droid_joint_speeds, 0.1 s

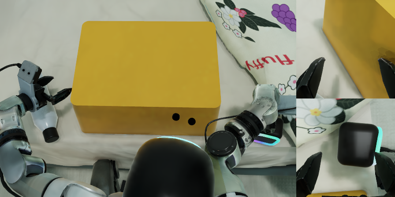R joints -94 -1 -79 31 3 35 -70, 360 -252 552, 9 -36 -93, -100 -4 -8, 77. L joints -28 65 11 50 -45 9 -64, 310 364 602, 80 -41 -43, -37 -91 18, 77. Camera -1 -3 1351, 39 13 -91, 23 -97 -3

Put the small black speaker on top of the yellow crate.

[-0.05, 0.03, -0.12, 0.04, -0.08, 0.03, -0.17, 0.00, 0.00, 0.00, 0.00, 0.00, 0.00, 0.00, 0.00, 0.00]
